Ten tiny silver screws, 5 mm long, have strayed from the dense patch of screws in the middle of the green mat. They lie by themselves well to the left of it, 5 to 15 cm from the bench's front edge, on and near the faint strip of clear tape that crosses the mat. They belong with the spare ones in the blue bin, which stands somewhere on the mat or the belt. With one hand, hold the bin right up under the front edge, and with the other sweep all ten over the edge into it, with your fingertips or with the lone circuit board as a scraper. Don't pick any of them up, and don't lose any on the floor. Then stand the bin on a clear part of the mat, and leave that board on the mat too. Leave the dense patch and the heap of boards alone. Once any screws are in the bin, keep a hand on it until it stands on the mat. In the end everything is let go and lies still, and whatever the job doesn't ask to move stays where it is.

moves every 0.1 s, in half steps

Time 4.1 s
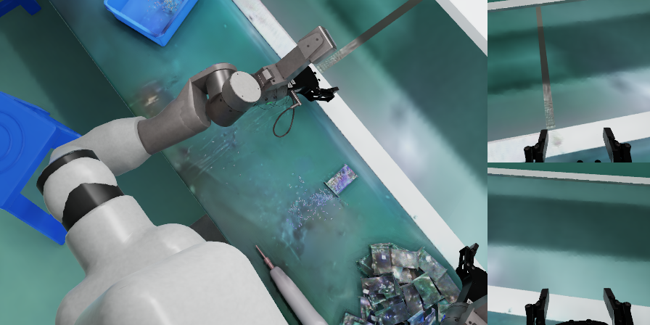C578 R612738256559557558570500428070e518732169 L540741349571560537546501411071e422727300

R490502507500492500500 L487500505500492500500
R480504515497484500500 L474502509498486499500
R456508530494468501500 L443504518497470498500
R437512544493452503500 L416506532497454498500e486512426
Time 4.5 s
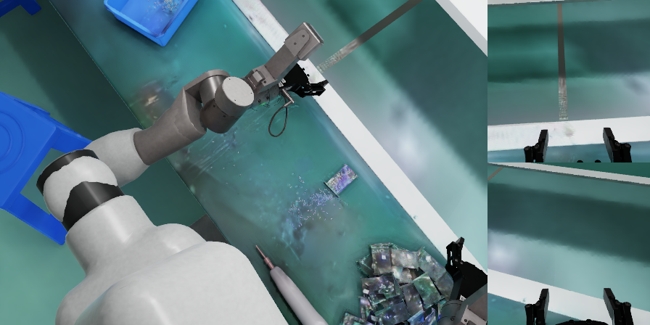C578 R605739261547558566581501442070e523730164 L532741353564559549561500421070e421729291

R426514553490440500500 L397510535494444498493e494512412
R421516557488436499500 L385510538494440498493
R420516558490434500500 L380508538495436497492
R420516558490434500500 L379508539495434497500
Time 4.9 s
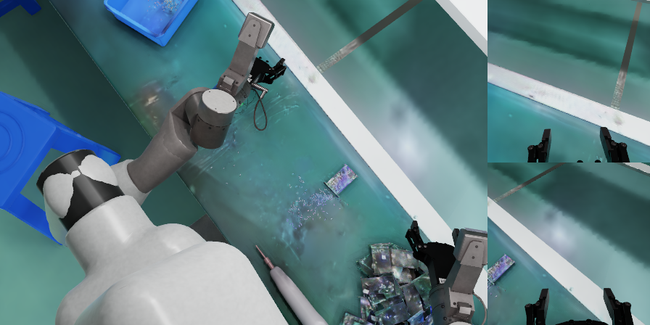C578 R588742272516562577598500480070e538723155 L511742361541560569587498450063e422731275

R422516558491434499500 L382510539493436495495e527504451
R421514559491434499500 L381510541493436495500e531504473
R424514559490434497500 L381508543496436499494
R423512561491434499500 L385508541495436497500
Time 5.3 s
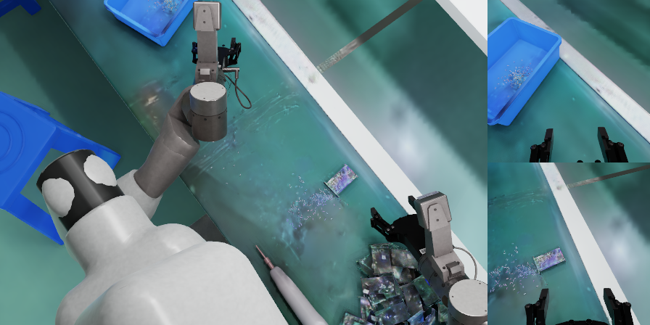C578 R568746285473568568594501535070e558715165 L482744371502562578600495501056e432733266

R422520565493436500500 L384506543496436495494
R418528567493438500500 L381506543495434497500
R435546554493460500500e531480588 L383506544495434497495
R452558544497480500500e513490558 L386506544498434496500
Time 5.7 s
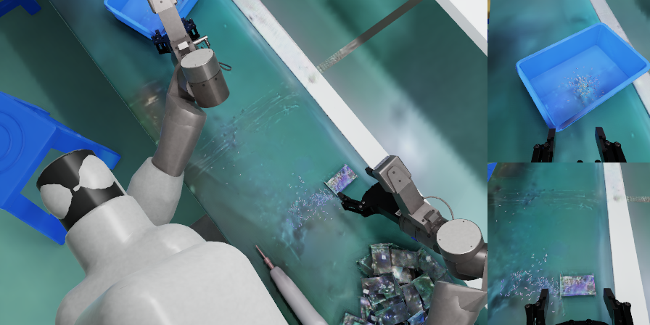C578 R553754296451570552576504565070e566712183 L457745380467564569588495547050e449734269

R471556524498490499500 L396506539498440496495
R480542515 L410508534495448494500
R493520507 L437506524496462495500
R494508501 L462504512498474496500
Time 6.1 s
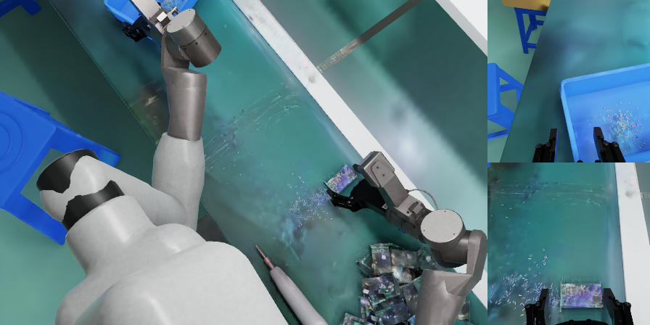C578 R550761299450571550574504568070e565712186 L440746386448566555569494572046e465732277

Re508490499 L485502504498488499500
Re508490499
R504502498
hold
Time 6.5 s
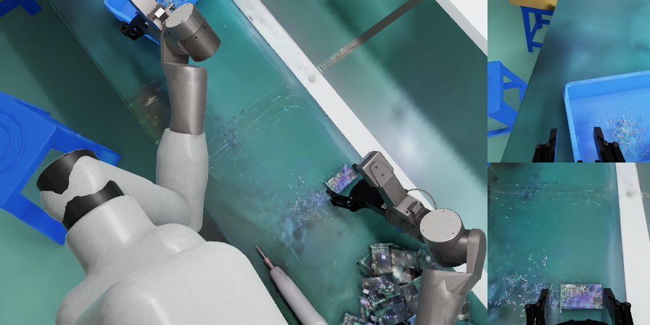C578 R549761299450571550573504568070e566712186 L439747386447566553567494574046e467731279

hold
hold
R500508507 L493510503498494499500
R501516516 L485520507498488499500
